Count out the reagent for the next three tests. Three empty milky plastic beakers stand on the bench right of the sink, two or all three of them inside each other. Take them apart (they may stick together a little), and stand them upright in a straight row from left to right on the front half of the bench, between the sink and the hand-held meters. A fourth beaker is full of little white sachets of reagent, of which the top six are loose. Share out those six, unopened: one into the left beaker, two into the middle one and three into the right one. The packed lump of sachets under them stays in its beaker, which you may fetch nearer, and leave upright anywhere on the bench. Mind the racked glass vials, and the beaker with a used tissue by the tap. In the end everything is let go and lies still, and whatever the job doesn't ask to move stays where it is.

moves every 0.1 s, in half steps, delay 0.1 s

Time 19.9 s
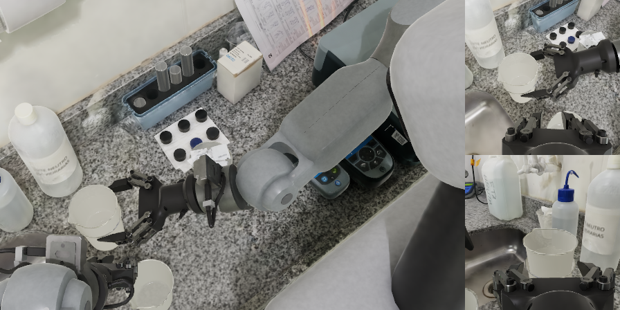C561 R445735352408538496495500600088e583677408 L459721328511586550599492491034e449595225

R502514501 L493490518498512506500
R498512499500502497500 L493494520498512506500
R495512503 L493498523496514507500
R493512502500504497500 L491496529496516507500
R493514502 L492496527496516507500
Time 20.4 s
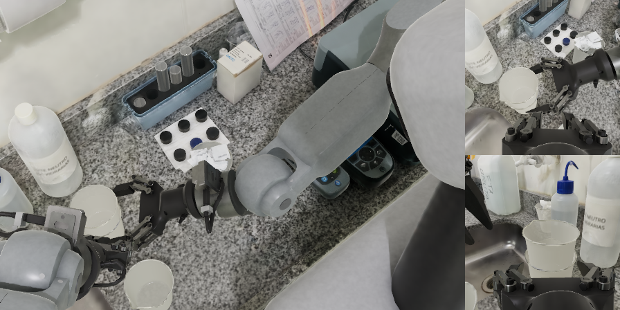C561 R445739352409541498498500600088e582678407 L457719334513588547598497479034e448593232

R494506498 L491498519499510504500
R493506502501504498500 L494500516499508504500
R493506502 L496500520499510504500
R493506499 L496498523498512506500
R493506502500502500500 L493500520498510506500
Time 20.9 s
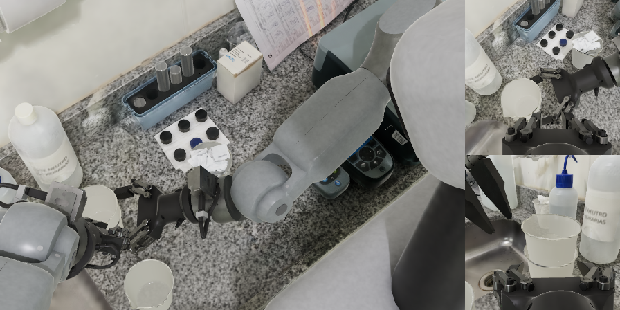C561 R444741352409542500500500600088e579680406 L455719339513589544595501470034e447592239

R493506502 L494500519499510504500
R493504502498502499500 L496500517497508503500
R493504502 L497498513499506502500
R493502502500502500500 L498500511500506503500
R494502500 L498500511499506504500
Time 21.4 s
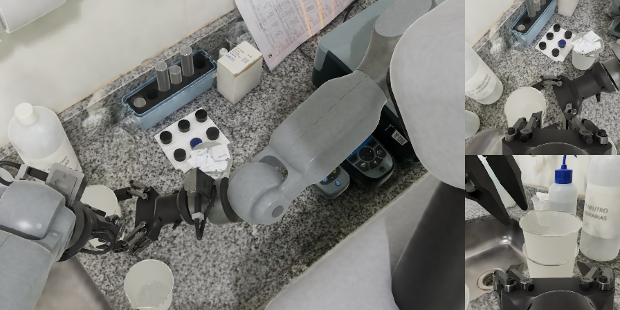C561 R443743352410543500501500600088e578680406 L454718343514590542593503463034e446590245

R496500502 L498500511497506503500
R495500503501502498500 L496500510499506502500
R495500503 L495500509499506502500
R493498502 L496500510
R495498503 L498500511500504503500
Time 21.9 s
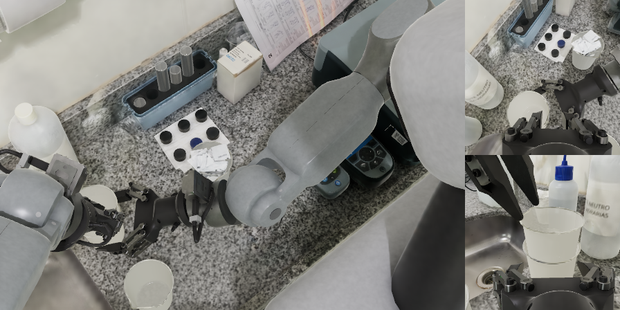C561 R443745352410544501501500600088e577681405 L453718346514590540591504459034e446590249

R495500503500504500500 L499500510500506503500
R495500503 L499500510499506504500
R494500500 L498500509497506503500
R495500503 L498500509499506502500
R494502500 L496500510
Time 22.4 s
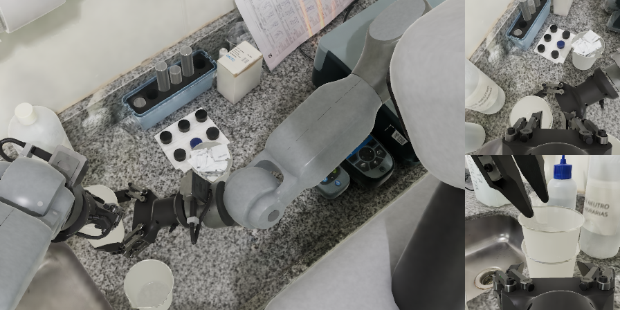C561 R442745352411545502503500600088e576682405 L453718348514591539589506456034e446589252

R494502500 L499500510500504503500
R496500502 L500500506
R496498502
R497496500
R497496500
R497496500
R497496500
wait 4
L500522500
L500538500498502499500
